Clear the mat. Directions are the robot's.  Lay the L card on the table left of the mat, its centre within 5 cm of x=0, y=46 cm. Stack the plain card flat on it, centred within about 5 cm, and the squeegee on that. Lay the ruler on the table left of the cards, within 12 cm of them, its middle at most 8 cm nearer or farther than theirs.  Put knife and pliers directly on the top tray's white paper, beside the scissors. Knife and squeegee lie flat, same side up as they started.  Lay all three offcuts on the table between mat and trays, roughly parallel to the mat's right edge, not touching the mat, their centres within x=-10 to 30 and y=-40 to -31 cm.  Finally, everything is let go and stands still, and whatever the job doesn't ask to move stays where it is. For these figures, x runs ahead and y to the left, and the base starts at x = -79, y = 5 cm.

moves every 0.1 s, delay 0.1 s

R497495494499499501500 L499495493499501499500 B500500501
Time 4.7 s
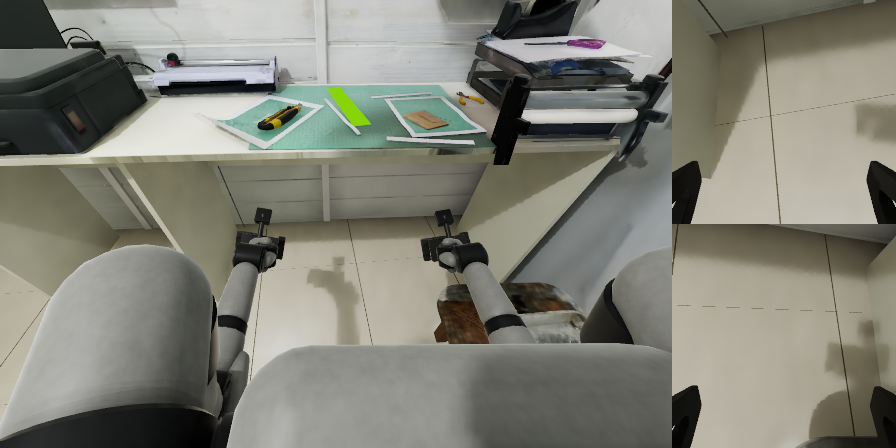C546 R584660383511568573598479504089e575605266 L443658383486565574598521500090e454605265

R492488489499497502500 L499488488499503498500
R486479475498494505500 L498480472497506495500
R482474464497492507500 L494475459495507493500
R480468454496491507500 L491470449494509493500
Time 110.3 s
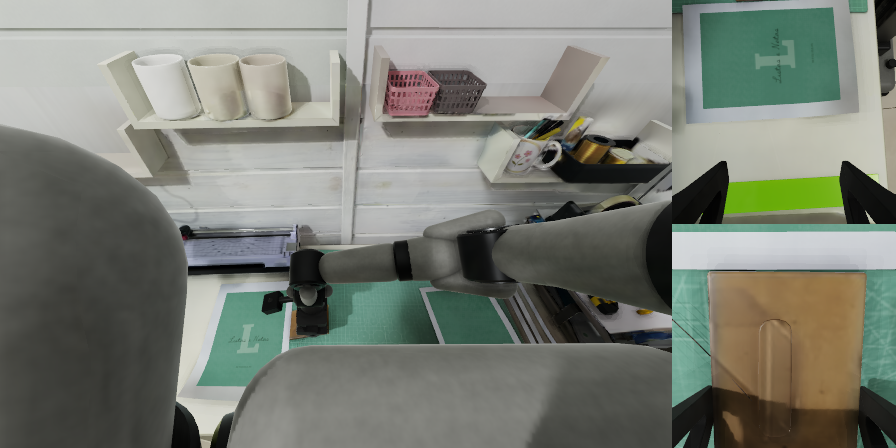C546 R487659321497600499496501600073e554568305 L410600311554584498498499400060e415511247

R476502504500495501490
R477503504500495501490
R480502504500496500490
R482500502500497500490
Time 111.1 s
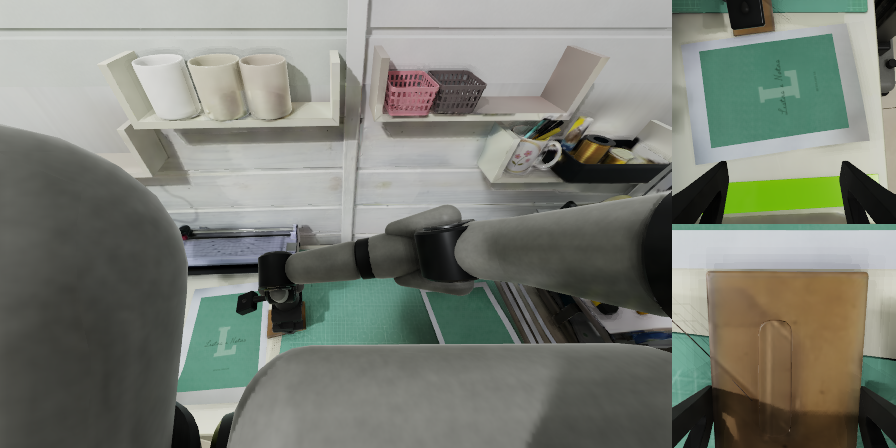C546 R473660324497600499487500599073e539565304 L410600311554584498498499400060e415511247

R496501500
R499501499
hold
hold
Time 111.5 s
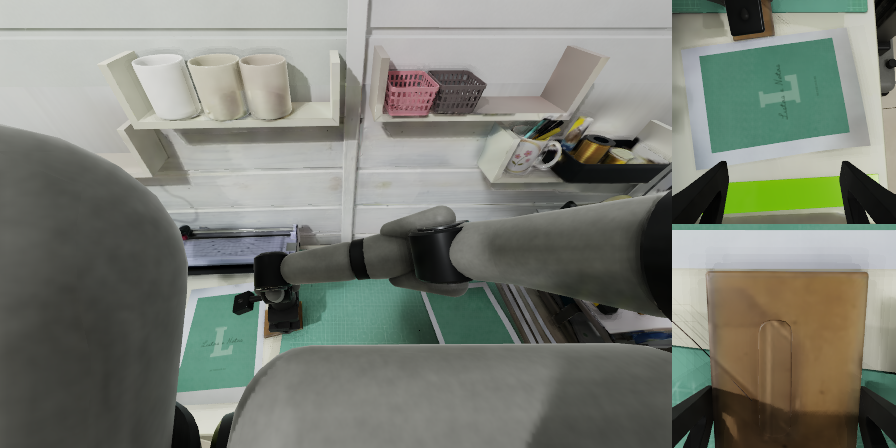C546 R471660324497600499487500599073e538565304 L410600311554584498498499400060e415511247

R504494500
R507486500
R517482501
R528482504501501498490
R547490506502501496490
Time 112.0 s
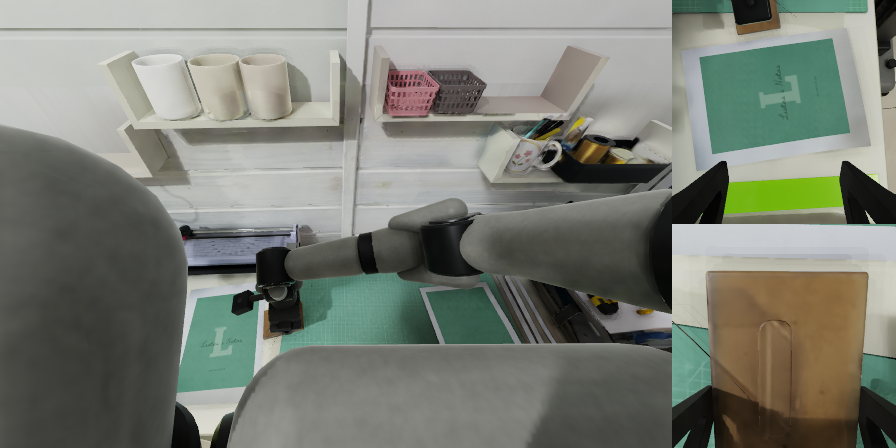C546 R474655322496600497485502599073e543563306 L410600311554584498498499400060e415511247

R558495506502501495490
R570499506501502494490
R575499505501502494490
R576498505502502494490
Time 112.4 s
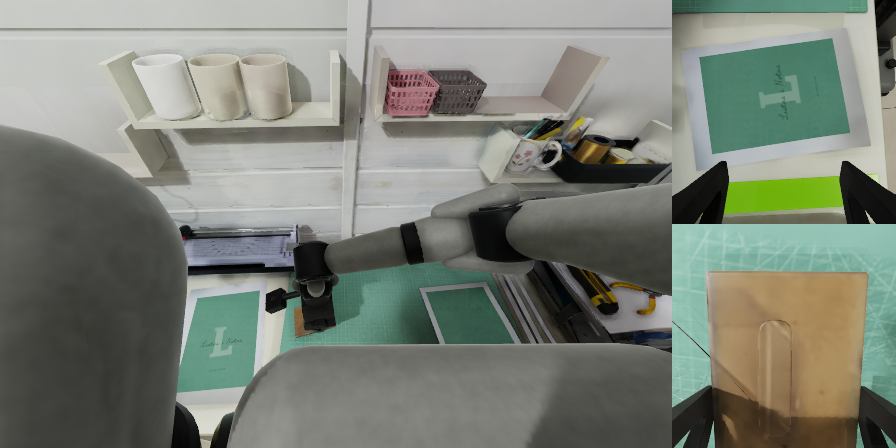C546 R495653322501600498485502599073e560558308 L410600311554584498498499400060e415511247

R573497505502502495490
R571496503501502495490
R572496503501502495490
R571496504502501495490
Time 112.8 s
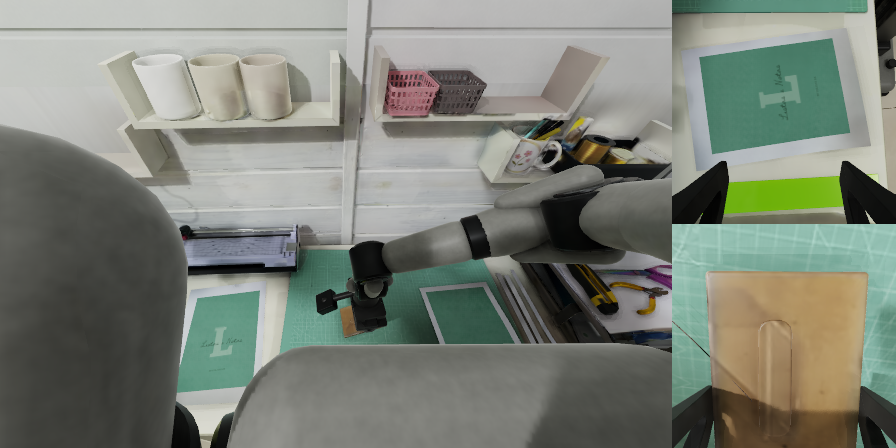C546 R524653322509600499487502599073e578550305 L410600311554584498498499400060e415511247

R571495504502501495490
R570494504502501496490
R570494504502502496490
R571494502501502495490
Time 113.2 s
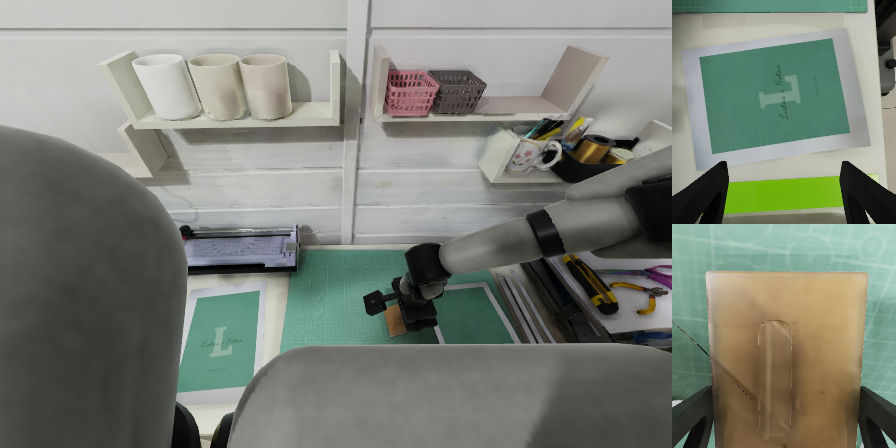C546 R552652322515599501488501599073e592539299 L410600311554584498498499400060e415511247

R570494501501501495490
R571494503501501495490e525480474
R573494504501502494490e523483474
R575495501501503494490
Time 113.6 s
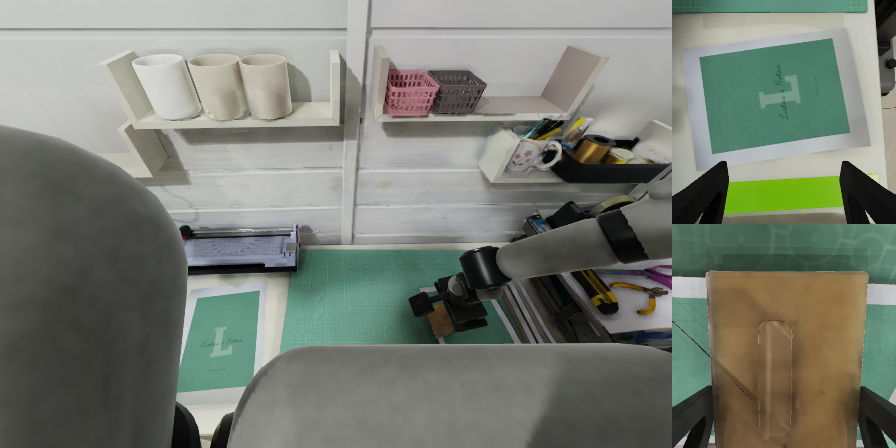C546 R575651322521598502488501599073e600531291 L410600311554584498498499400060e415511247

R573496499501502495490
R573497500501501496490
R573498501501501496490
R565501500500501497490
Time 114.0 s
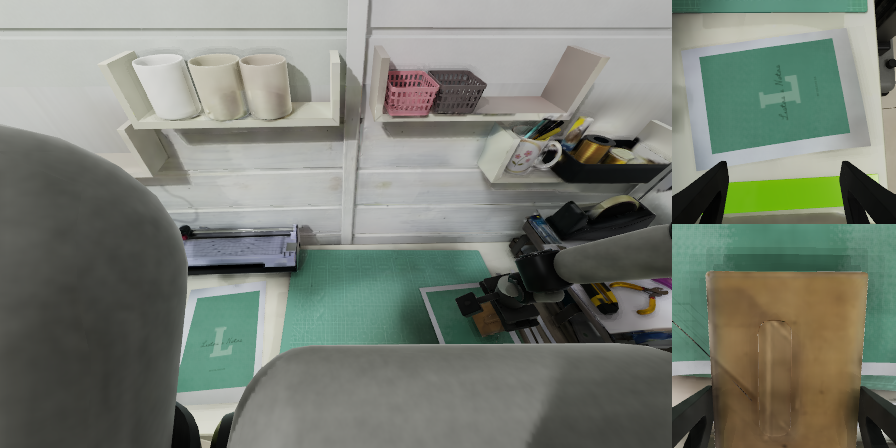C546 R607651322527596503489500599073e607527282 L410600311554584498498499400060e415511247

R557504499
R539505497
R528502499e507505493
R512500502e505503494
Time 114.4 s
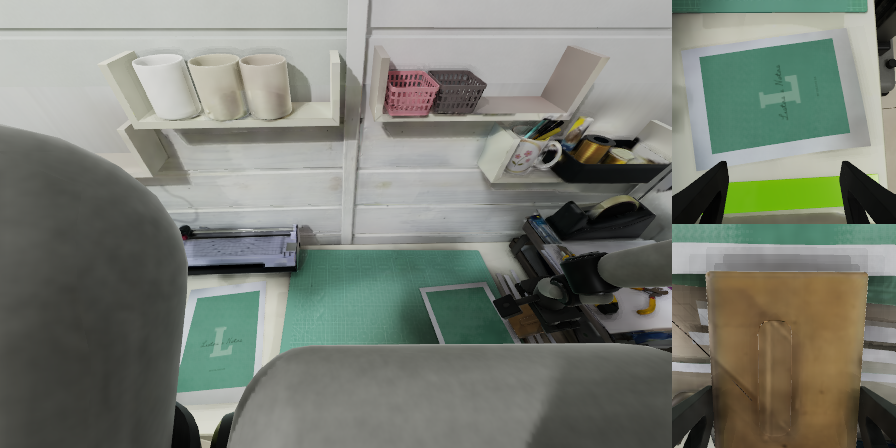C546 R627652322529596503490501599073e609527279 L410600311554584498498499400060e415511247

R506500498
R503500497
R503499498
R503498499
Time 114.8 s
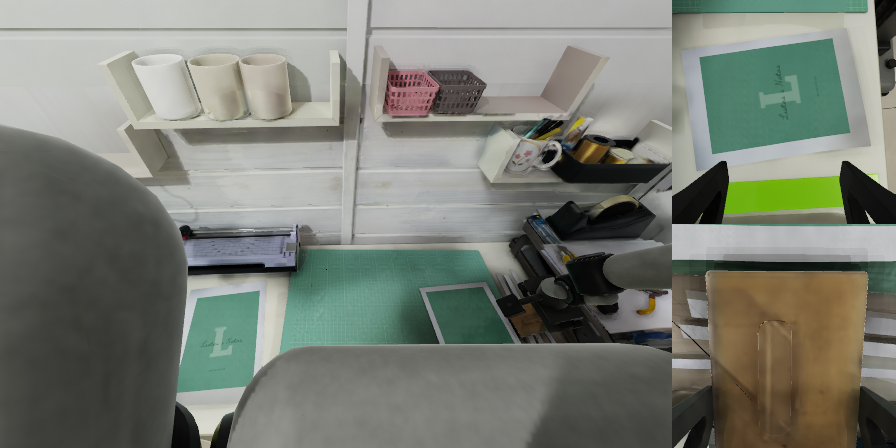C546 R628653322529596503490500599073e610529278 L410600311554584498498499400060e415511247

R503498499
R502498500
R502498500
R501498501
R501498501
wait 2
R502501501
R503502502501501500490
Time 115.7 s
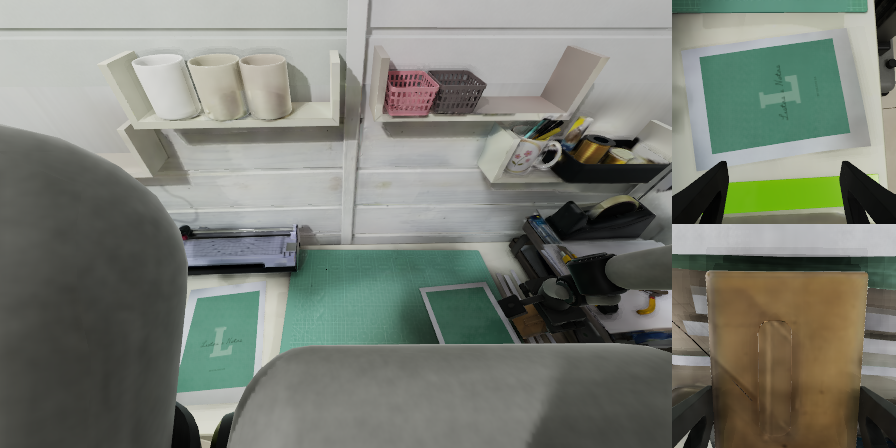C546 R629653322529596502490501600073e611528277 L410600311554584498498499400060e415511247

R501504501
R498506500
R498506500
R498504502
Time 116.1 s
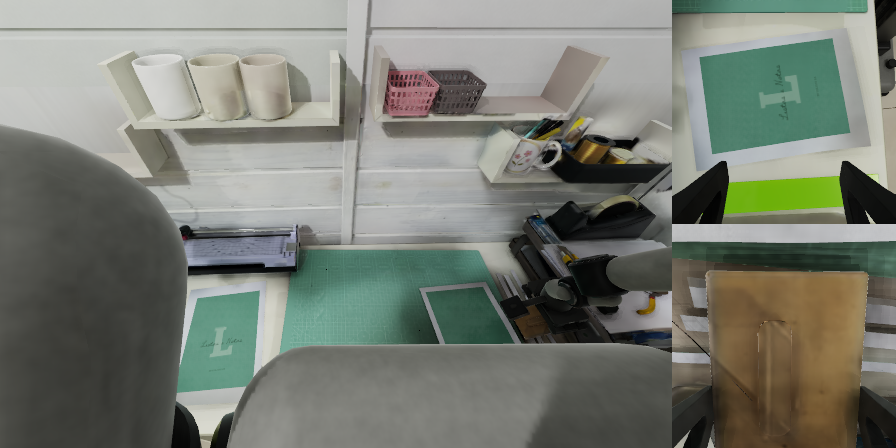C546 R631654321530595502492501600073e611529277 L410600311554584498498499400060e415511247

R493503503
R490502503
R484502502501500502490
R479502501
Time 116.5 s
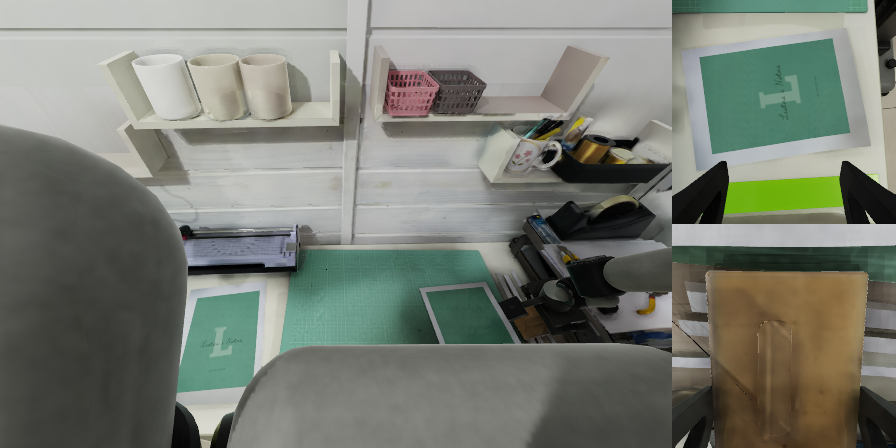C546 R631655321530595502491501600073e611530278 L410600311554584498498499400060e415511247

R470503501501500504490
R463504500500500507490
R455504500500500507490
R451503500500501505490
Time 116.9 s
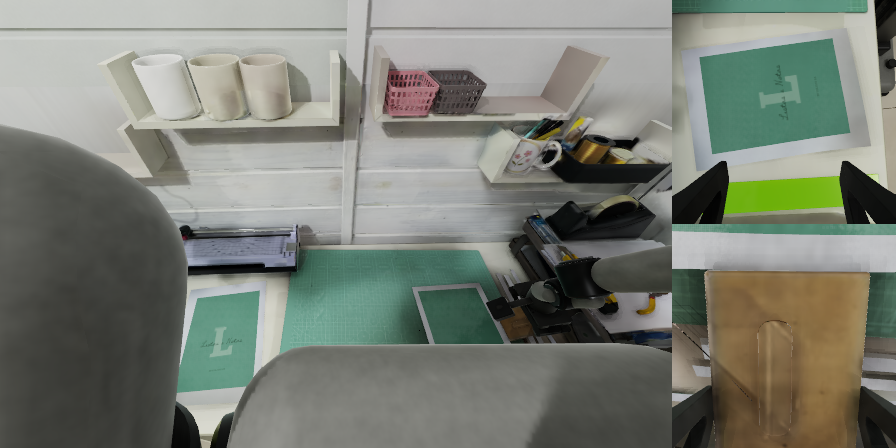C546 R621656320525597501493501600073e610530279 L410600311554584498498499400060e415511247

R445502500500500504490
R444501501
R446500501501500501490
R448500501
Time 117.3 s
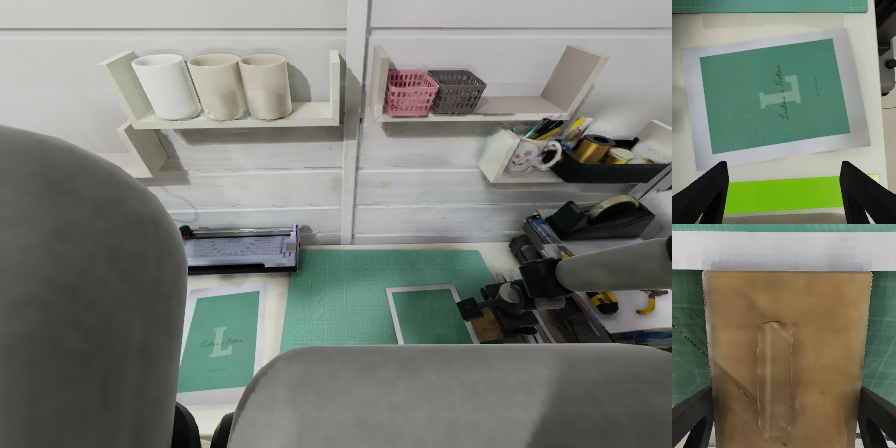C545 R600652320522598500494501600073e607528282 L409595311554584498498499400060e414506247

R447500501
R446501500501500501490e491517513
R446501498e490519514
R447502497
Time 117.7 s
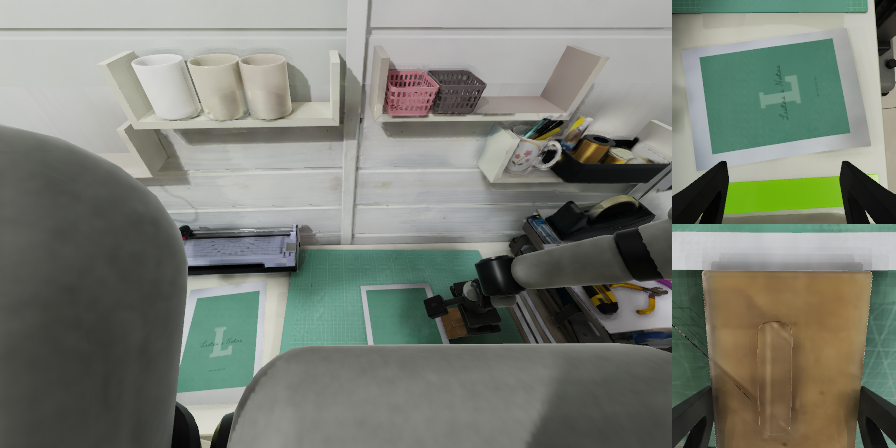C545 R584652321522598501496500600073e603532287 L409595311554584498498499400060e414506247

R448502496
R446501499
R445501497
R445500497500500502490
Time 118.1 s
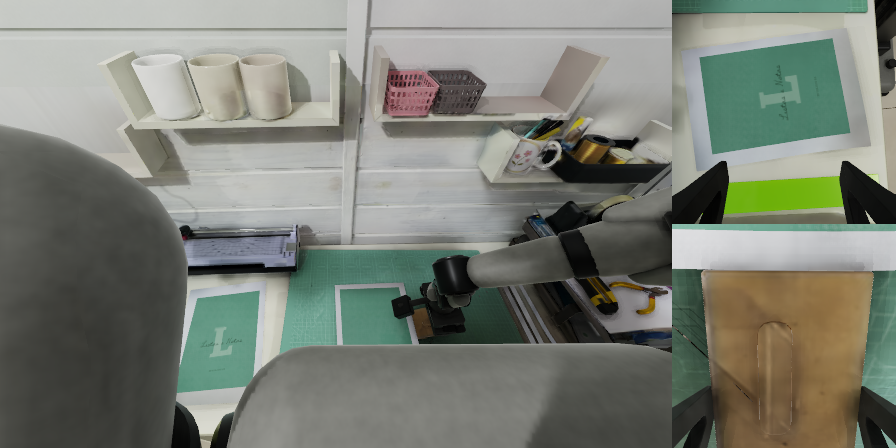C545 R563653321522597501496500600073e596540294 L409595311554584498498499400060e414506247

R445500497
R446501497
R448501498
R450500499
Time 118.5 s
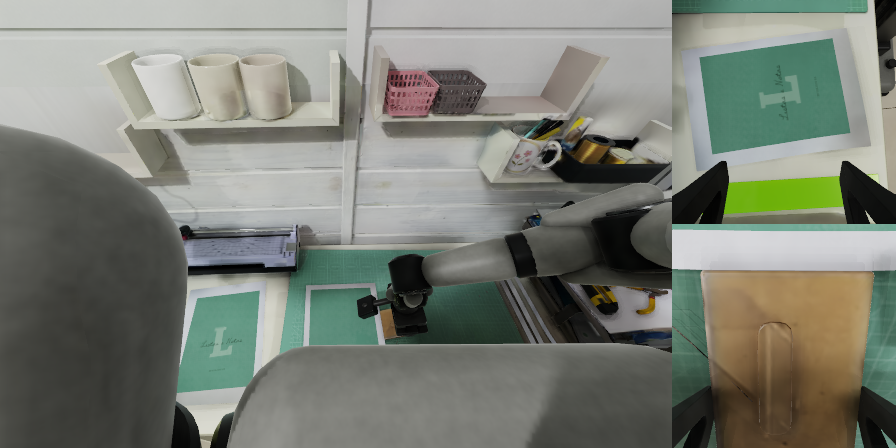C545 R542653321521598501496500600073e586549300 L409595311554584498498499400060e414506247

R449500499
R448500498499498500490
R448500497
R448500497
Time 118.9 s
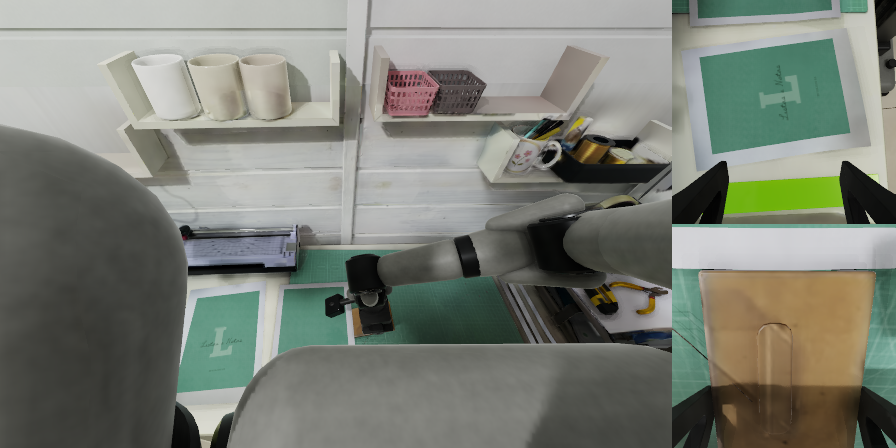C545 R524654323521598502495499600073e572557304 L409595311554584498498499400060e414506247

R447500497
R448499497500498501490
R447498497
R448498497e449497500
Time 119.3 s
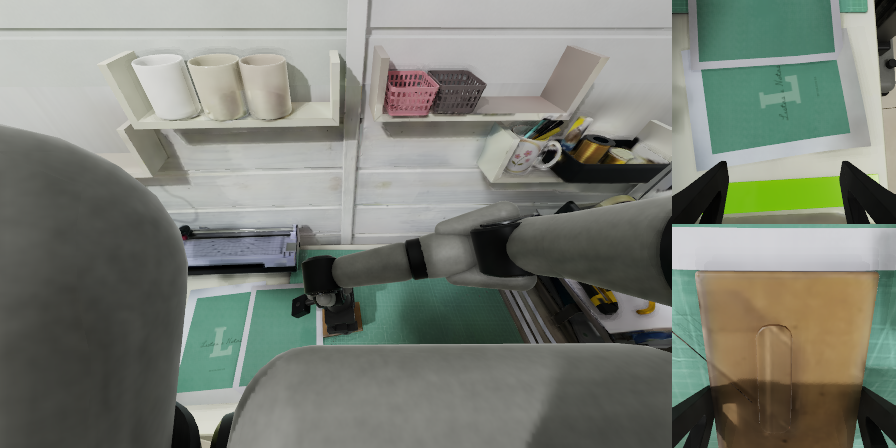C545 R505654323521598501494500600073e555561306 L409595311554584498498499400060e414506247

R451498498500498500490e449493498
R452498498500496501490
R456498497500497501490
R459499497
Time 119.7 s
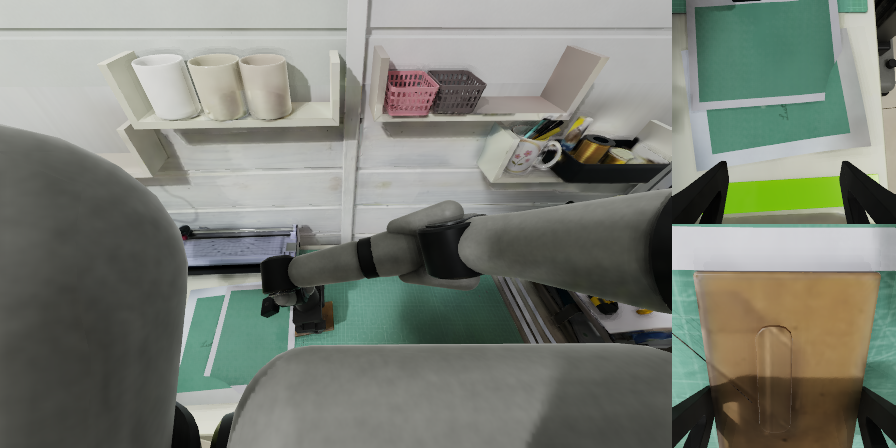C545 R488655324522598501494500600073e537560304 L409595311554584498498499400060e414506247

R464499496
R469499495499497501490
R474499496
R476498497
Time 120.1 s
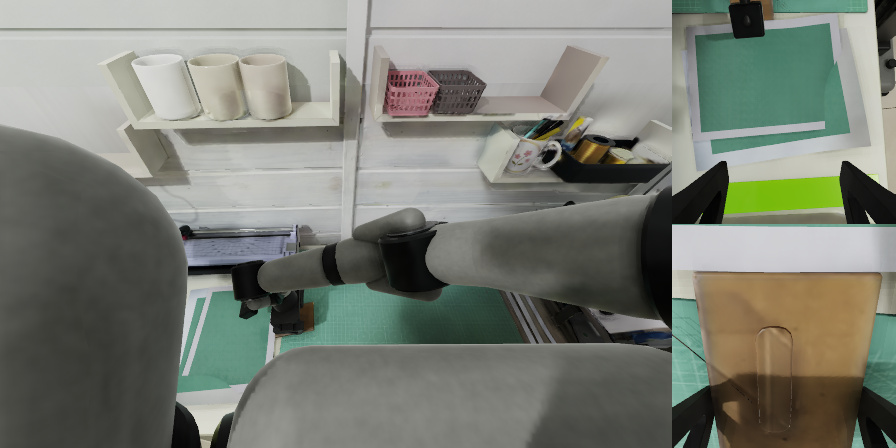C545 R476656323522598501492501600073e525559300 L409595311554584498498499400060e414506247

R480498496
R483499496
R490499497
R494499497
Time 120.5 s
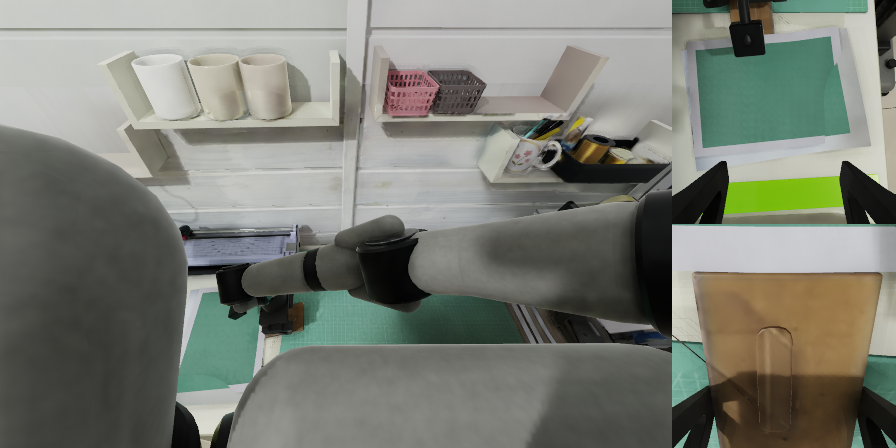C545 R471656323521598501491501600073e518558297 L409595311554584498498499400060e414506247

R497498498
R497498497
R497499497
R498499498
R498499498
R498499498
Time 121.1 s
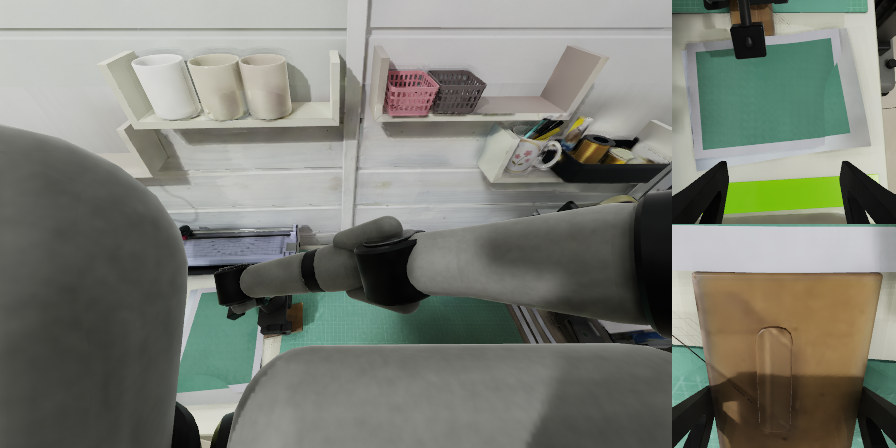C545 R470656323521598501491500600073e518558296 L409595311554584498498499400060e414506247

R498499499
hold
hold
hold
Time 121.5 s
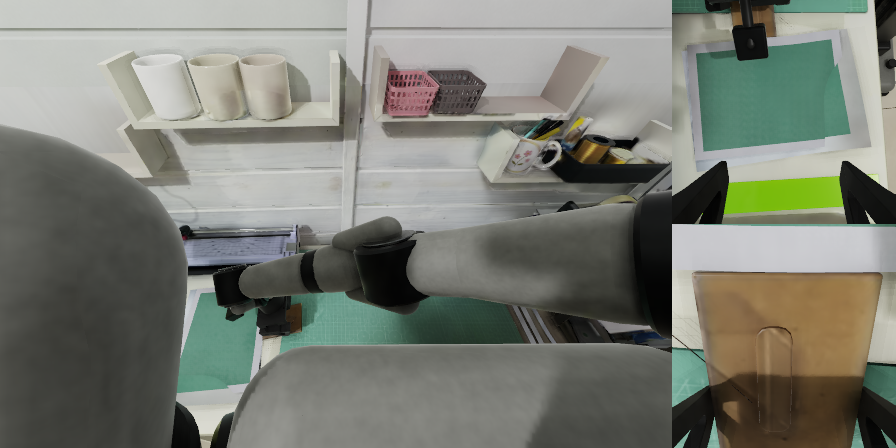C545 R470656323521598501491501600073e518558296 L409595311554584498498499400060e414506247

hold
R504490500
R507482500
R503480503502502502490
R501485505502503504490
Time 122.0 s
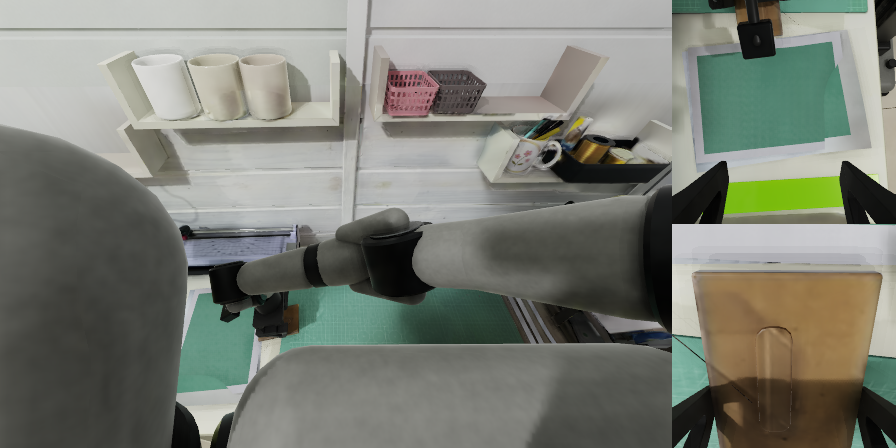C545 R468651321519598500490502599073e520557298 L409595311554584498498499400060e414506247

R480492497501506512490
R463496494501509519490
R447500486500510525490
R439502484499510528490
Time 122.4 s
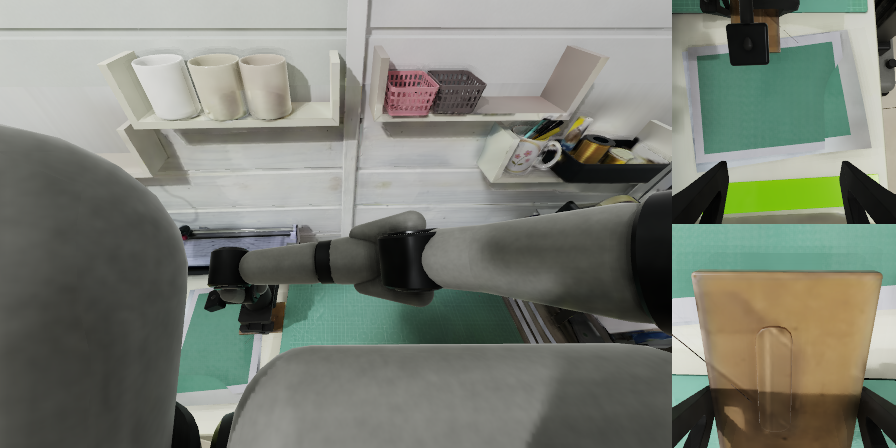C545 R456647319498600502499498600073e525562299 L409595311554584498498499400060e414506247

R448504486499509523490
R460506489499507518490
R478512495500505510490
R492515500501503503490
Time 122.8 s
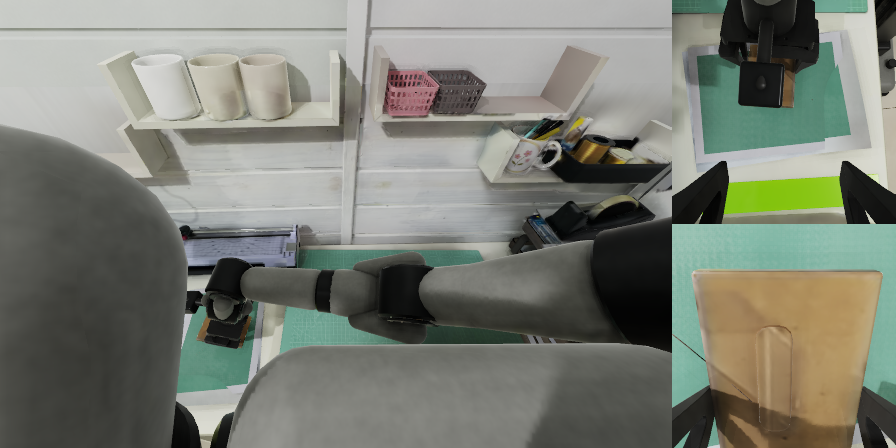C545 R437650314468595502509501600073e525573294 L409595311554584498498499400060e414506247

R499514502
R498512503
R498506502
hold
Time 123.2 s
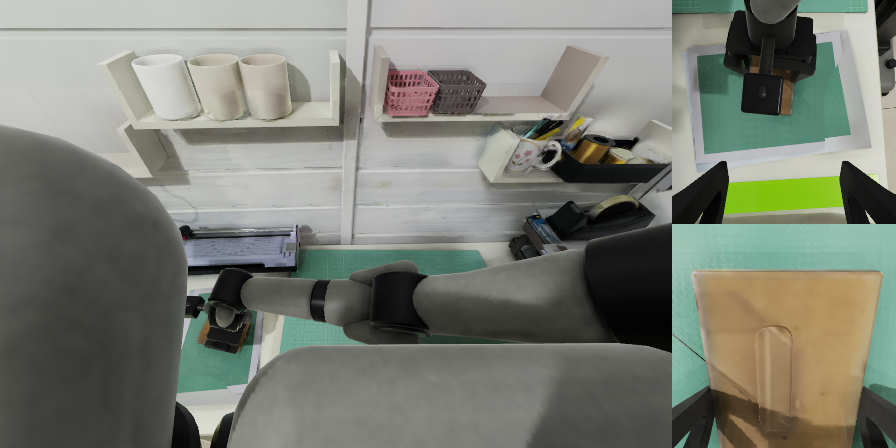C545 R436655314467594503511500599073e523574292 L409595311554584498498499400060e414506247

hold
hold
R500499501500500500517
R500499501500500500517
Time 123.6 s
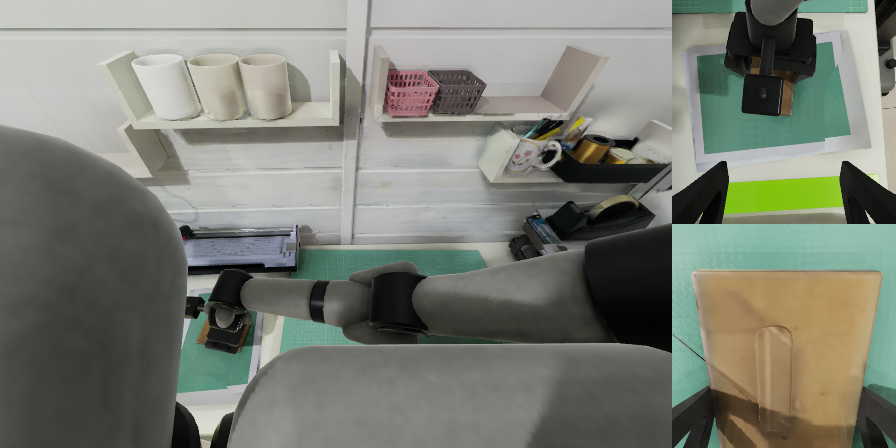C545 R435655314467594503511500599073e522574292 L409595311554584498498499400060e414506247

R500499501500500500516
hold
hold
hold
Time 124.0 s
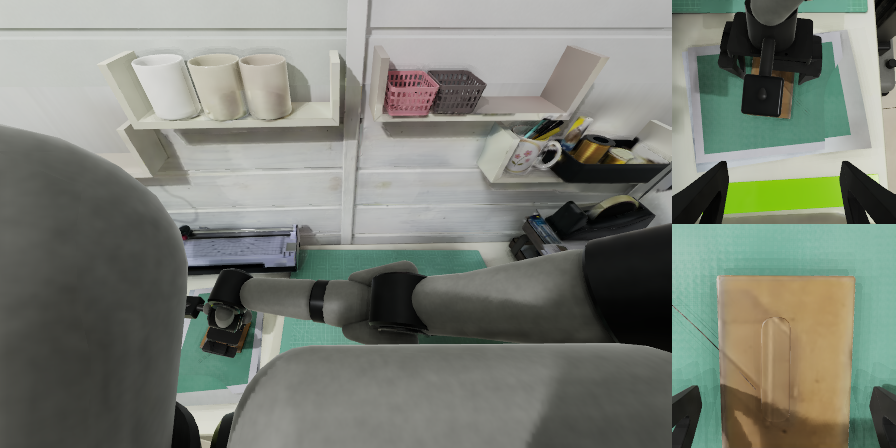C545 R435655314467594504511500599089e523574292 L409595311554584498498499400060e414506247

hold
R503493500
R505485500
R512474501
R521470503500499499500
R540480506501497498500
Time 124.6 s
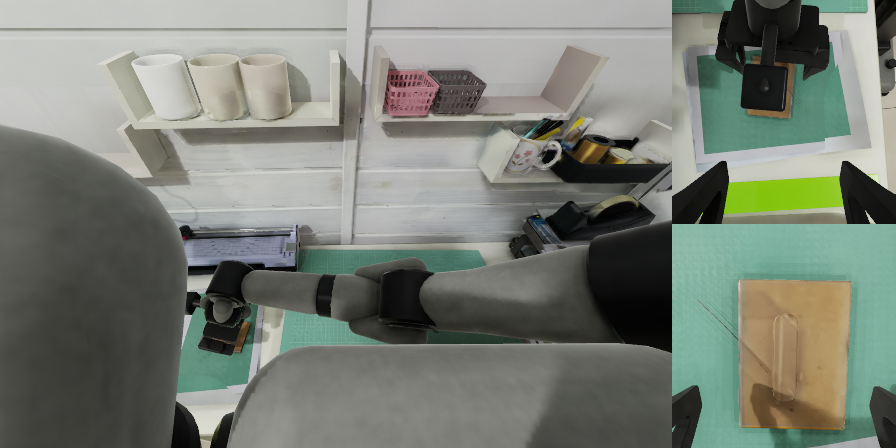C545 R436647313465594502509502600089e528574294 L409595311554584498498499400060e414506247

R554491508501495497500
R570501509500494495500
R575501509500492495500
R567499508501493496500
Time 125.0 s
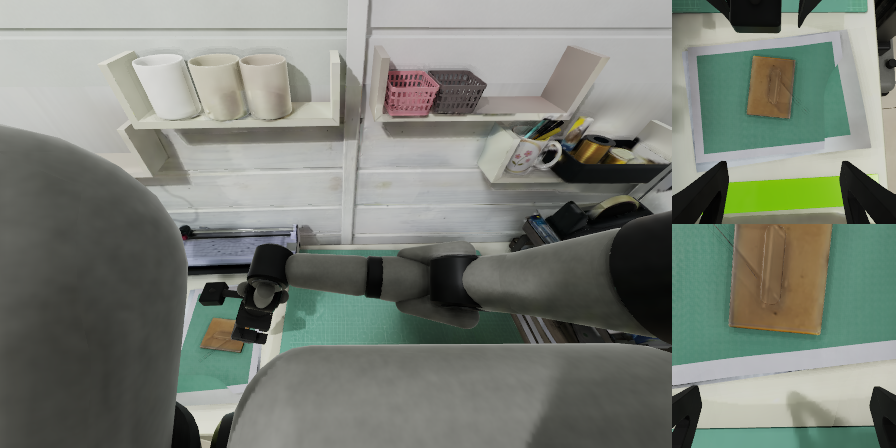C546 R457646316466594500501500600089e548577300 L410600311554584498498499400060e415511247

R558498507501494497500
R541497504500495498500
R528497502499497498500
R514498500
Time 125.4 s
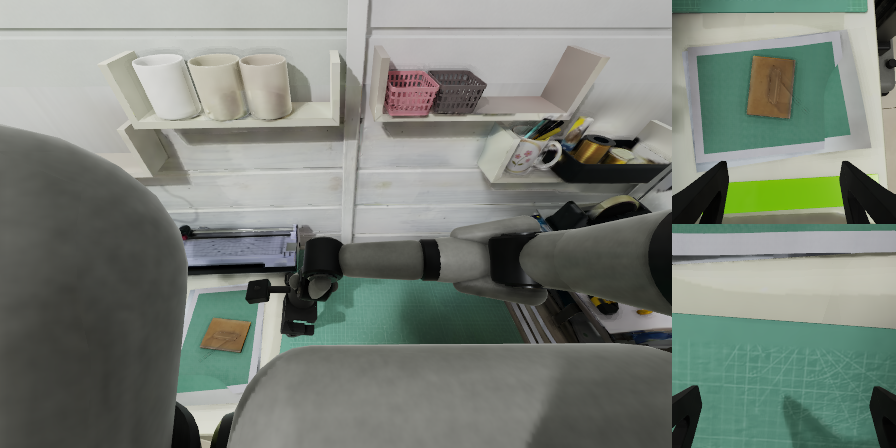C546 R478645319469595498493500600089e566570304 L410600311554584498498499400060e415511247

R504498497
R500499496
R499498496
R500498496
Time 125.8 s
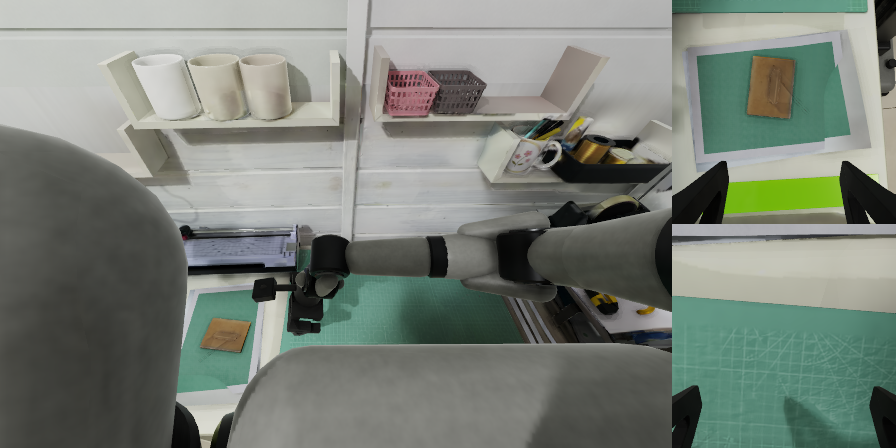C546 R480645319470595498493500600089e568568304 L410600311554584498498499400060e415511247

R500498498
hold
hold
hold
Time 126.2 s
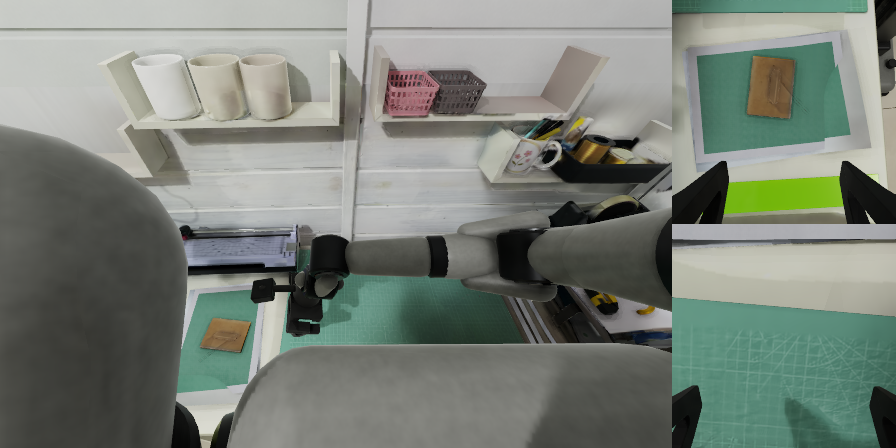C546 R479645318470595497492500600089e568568304 L410600311554584498498499400060e415511247

hold
hold
hold
hold
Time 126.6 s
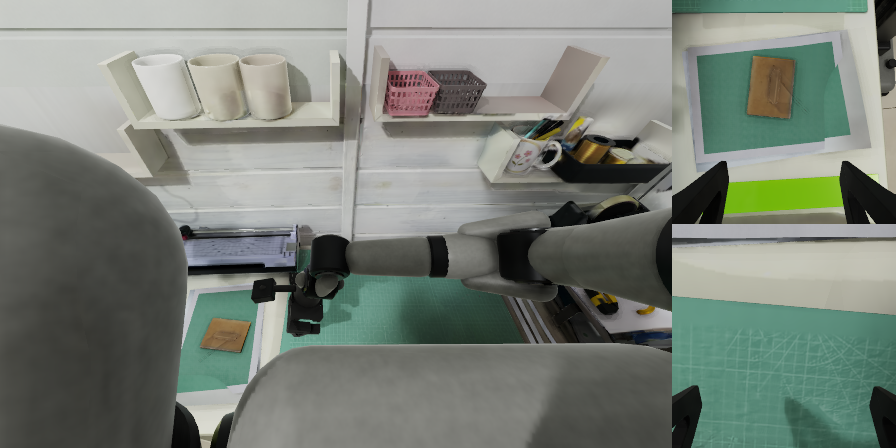C546 R479645318470595497492500600089e568568304 L410600311554584498498499400060e415511247

hold
hold
hold
hold
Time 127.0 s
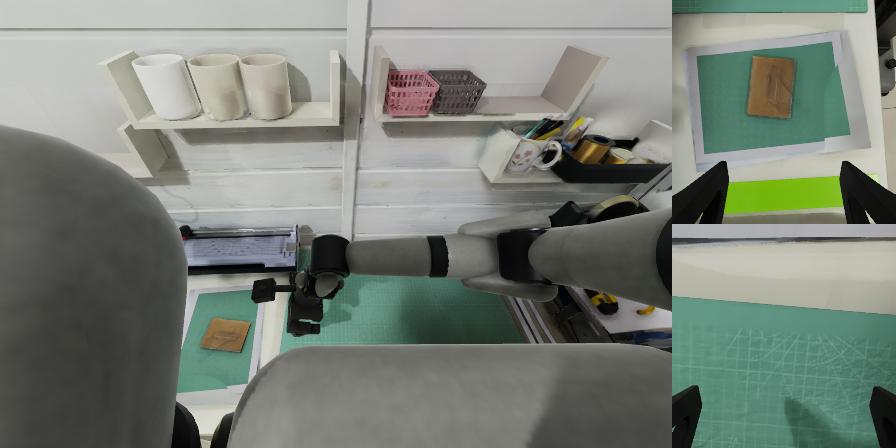C546 R479645318470595497492500600089e568568304 L410600311554584498498499400060e415511247

hold
hold
hold
hold
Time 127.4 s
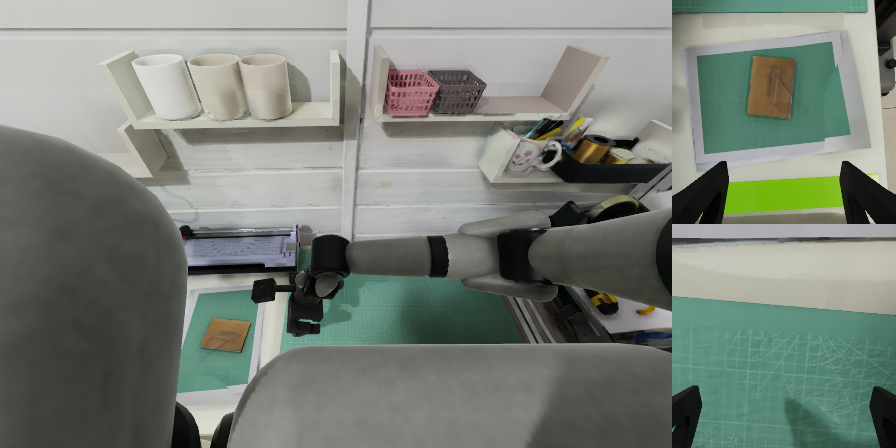C546 R479645318470595497492500600089e568568304 L410600311554584498498499400060e415511247

done
